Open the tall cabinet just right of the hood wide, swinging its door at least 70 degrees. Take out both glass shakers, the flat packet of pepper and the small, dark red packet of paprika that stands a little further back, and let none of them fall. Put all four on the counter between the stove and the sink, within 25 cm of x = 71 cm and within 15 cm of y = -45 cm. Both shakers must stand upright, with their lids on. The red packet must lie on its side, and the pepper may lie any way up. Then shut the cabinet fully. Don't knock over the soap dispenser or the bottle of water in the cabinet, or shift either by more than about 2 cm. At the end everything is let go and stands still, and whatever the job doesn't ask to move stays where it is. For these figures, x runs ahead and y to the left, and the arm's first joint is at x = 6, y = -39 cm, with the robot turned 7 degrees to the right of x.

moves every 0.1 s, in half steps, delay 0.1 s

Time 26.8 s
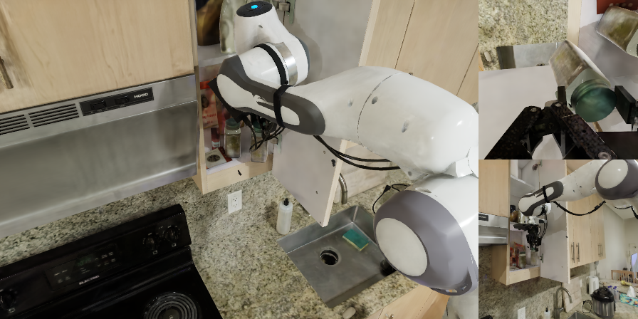C538 R517626445510595529453478586054e569575321

R496622420505502507490
R490644433504502505490
R489654447504502505490
R488658457504502505490
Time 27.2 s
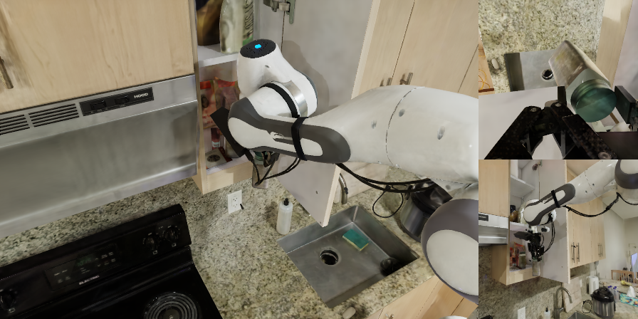C538 R517643434510595530453478586054e577572315

R488668473505502507490
R489678487505504507490
R488690502504504505490
R489698517503504503490
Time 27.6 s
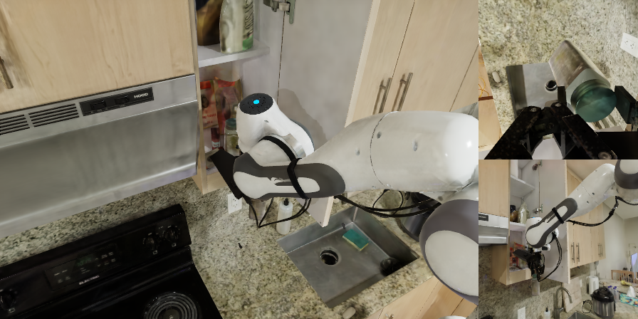C538 R516670429508595530452477585054e575573316

R491704527503506501490
R488706532503506503490
R487706541501508504490
R488706547501508504490
